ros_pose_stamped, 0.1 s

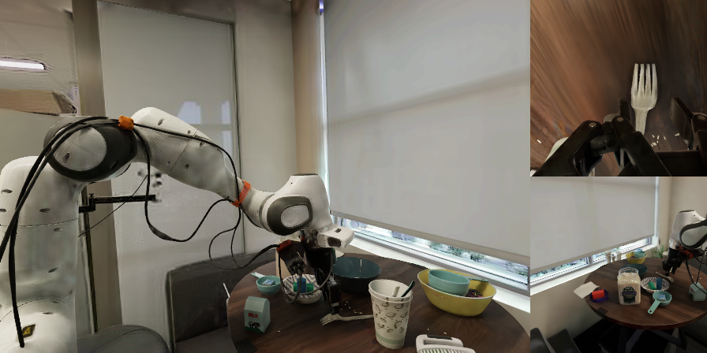R 599 -60 46, 17 -5 -98, 33 94 1, 44. Camera 167 -568 416, 45 89 -5, 89 -45 -4
pose: {position: {x: 0.5987, y: -0.0602, z: 0.0462}, orientation: {x: 0.166, y: 0.982, z: -0.011, w: 0.088}}
gripper: {position: 0.0435}

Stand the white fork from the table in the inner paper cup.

pose: {position: {x: 0.5995, y: -0.0597, z: 0.0470}, orientation: {x: 0.162, y: 0.981, z: -0.020, w: 0.103}}
gripper: {position: 0.0432}
